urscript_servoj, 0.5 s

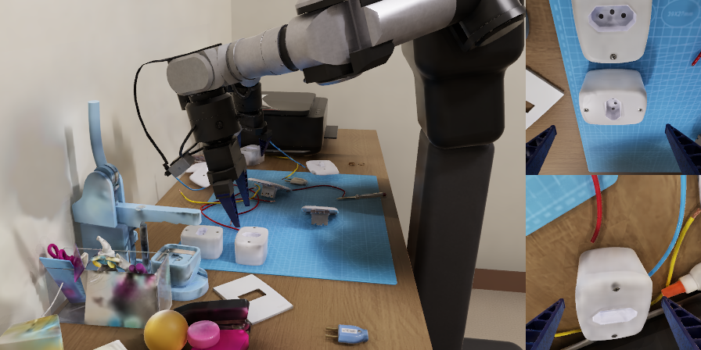R joints -73 -37 75 -38 -71 73 -130, 483 -346 44, 3 -24 -97, 89 -43 13, 88. L joints -68 52 -65 -64 87 89 62, 389 269 98, -21 0 -98, 1 -100 -1, 103. Camera 209 1135 481, 15 -93 -33, -99 -16 0
servoj([-1.2772, -0.6497, 1.3088, -0.6703, -1.2389, 1.2657, -2.2672]) # right
rq_move(38) # right
servoj([-1.1929, 0.8999, -1.1283, -1.1221, 1.5174, 1.5477, 1.0771]) # left
rq_move(2) # left

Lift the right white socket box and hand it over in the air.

servoj([-1.2760, -0.6497, 1.3078, -0.6703, -1.2389, 1.2647, -2.2662]) # right
rq_move(136) # right
servoj([-1.1944, 0.9018, -1.1269, -1.1285, 1.5189, 1.5488, 1.0753]) # left
rq_move(0) # left
